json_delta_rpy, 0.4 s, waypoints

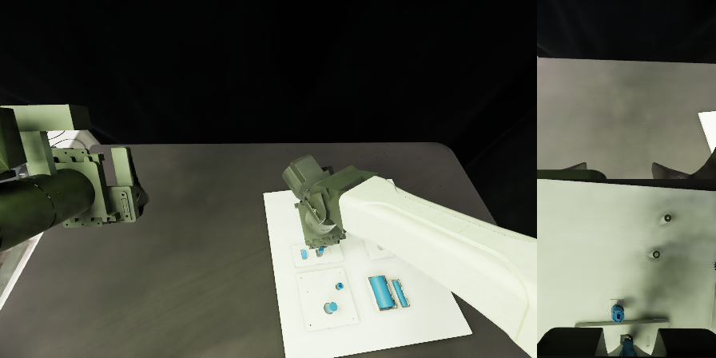R 301 -114 46, 22 -10 -97, 8 -99 12, 10. L 333 245 234, 74 -1 -67, -1 -100 0, 72. Camera 142 13 564, 56 -3 -83, -5 -100 0

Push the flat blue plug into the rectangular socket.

{"right": {"position": {"x": -2.6, "y": -0.2, "z": -10.4}, "rotation": {"roll": -0.8, "pitch": 1.8, "yaw": 0.0}, "grip": 0.00}, "left": {"position": {"x": 0.0, "y": 0.1, "z": 0.0}}}
